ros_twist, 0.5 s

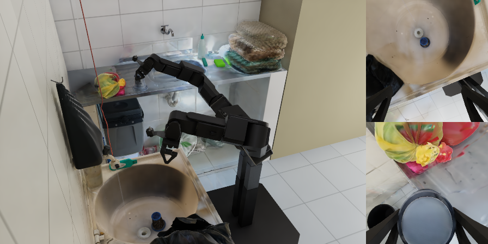R 504 -661 148, 48 -38 -79, -61 -80 1, 68. L 573 252 235, 17 -8 -98, -42 -91 0, 99. Base. Camera 850 1246 1097, -27 -78 -56, -95 32 0

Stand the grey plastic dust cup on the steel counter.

right_twist: {linear: {x: -0.011, y: -0.083, z: -0.015}, angular: {x: -0.01, y: 0.00, z: -0.16}}
right_gripper: {position: 0.027}
left_twist: {linear: {x: 0.000, y: -0.002, z: -0.001}, angular: {x: 0.01, y: 0.03, z: -0.01}}
left_gripper: {position: 0.099}
cmd_vel: {linear: {x: 0.000, y: 0.000}, angular: {z: 0.000}}
